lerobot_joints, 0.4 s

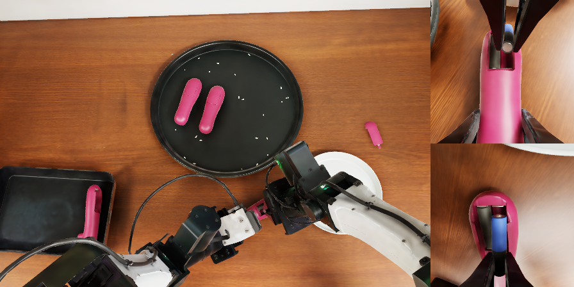R joints 31 90 43 -27 -17 100, 230 -49 49, 9 40 -91, -89 -37 -25, 9. L joints -44 90 12 38 6 20, 209 13 31, 46 -62 -64, -87 -46 -18, 30. Camera 29 37 925, 37 3 -93, 0 -100 -3
{"right_j1.pos": 31.4, "right_j2.pos": 89.8, "right_j3.pos": 43.0, "right_j4.pos": -26.6, "right_j5.pos": -16.8, "right_j6.pos": 99.6, "right_grip.pos": 10, "left_j1.pos": -43.7, "left_j2.pos": 90.2, "left_j3.pos": 12.2, "left_j4.pos": 37.8, "left_j5.pos": 6.0, "left_j6.pos": 20.5, "left_grip.pos": 32}

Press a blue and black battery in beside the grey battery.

{"right_j1.pos": 31.3, "right_j2.pos": 90.9, "right_j3.pos": 43.3, "right_j4.pos": -26.6, "right_j5.pos": -16.2, "right_j6.pos": 99.6, "right_grip.pos": 0, "left_j1.pos": -43.4, "left_j2.pos": 90.2, "left_j3.pos": 11.6, "left_j4.pos": 38.4, "left_j5.pos": 3.7, "left_j6.pos": 21.6, "left_grip.pos": 19}
